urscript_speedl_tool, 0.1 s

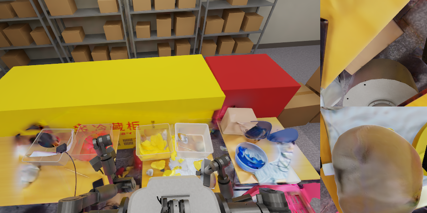R 263 1193 434, -7 99 16, 22 -14 97, 94. L -413 1133 489, 0 100 -6, 71 4 71, 94. Camera 1266, -2 71 70, 100 3 0

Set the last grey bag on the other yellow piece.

speedl(in_tool([0.102, 0.162, -0.130, -0.01, 0.19, 0.86]), a=5) # right
rq_move(15) # right
speedl(in_tool([0.000, 0.000, 0.000, 0.00, 0.00, 0.00]), a=5) # left
rq_move(1) # left
